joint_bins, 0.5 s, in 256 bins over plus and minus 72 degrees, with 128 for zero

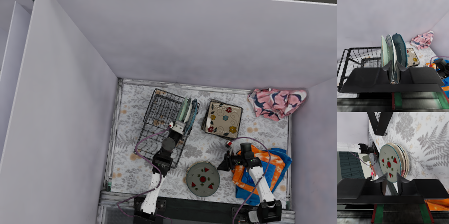R joints 14 107 73 -47 -59 -9, 280 -89 108, -13 85 -52, 39 -43 -81, 26. L joints -13 98 104 -22 12 -6, 493 156 367, 88 -40 -25, -37 -91 16, 11. Camera 364 219 1533, 15 2 -99, 10 -100 0

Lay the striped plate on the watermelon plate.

127 129 133 122 128 125 71 128 128 129 128 128 128 0
